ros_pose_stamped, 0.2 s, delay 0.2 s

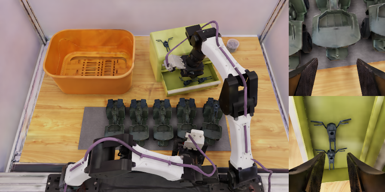R 450 -168 106, 5 25 -97, 96 25 11, 35. L 134 -130 62, 90 -13 -41, -14 -99 -1, 65. Camera -183 21 969, 51 2 -86, 1 -100 -1
right_pose: {position: {x: 0.4503, y: -0.1679, z: 0.1063}, orientation: {x: -0.604, y: -0.787, z: -0.113, w: 0.056}}
right_gripper: {position: 0.0353}
left_pose: {position: {x: 0.1343, y: -0.1296, z: 0.0623}, orientation: {x: 0.837, y: -0.064, z: 0.542, w: 0.034}}
left_gripper: {position: 0.0652}

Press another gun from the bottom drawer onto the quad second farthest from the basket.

right_pose: {position: {x: 0.4464, y: -0.1622, z: 0.1060}, orientation: {x: -0.597, y: -0.792, z: -0.111, w: 0.067}}
right_gripper: {position: 0.0352}
left_gripper: {position: 0.0661}
